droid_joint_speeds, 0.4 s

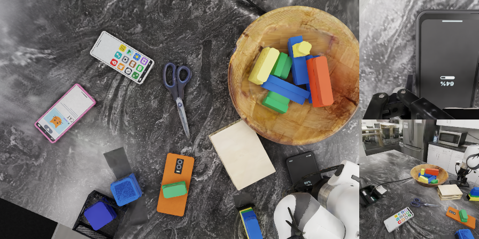R joints -12 -4 -14 -146 -1 143 -56, 407 -189 14, 0 0 -100, -51 86 0, 88. Camera 499 204 972, -1 -1 -100, 25 -97 0

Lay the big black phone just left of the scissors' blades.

[0.00, -0.01, 0.00, -0.01, 0.00, 0.00, 0.01, 0.00]
